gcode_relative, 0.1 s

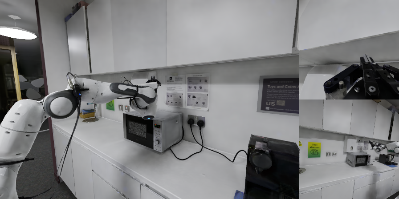R 818 -67 566, 59 35 73, 42 -90 10, 0. Camera 7 -691 533, 77 63 -13, 63 -78 -2

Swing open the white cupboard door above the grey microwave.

G91 G1 X1.0 Y-0.9 Z1.1 A0.4 B0.0 C-0.3 S0.1
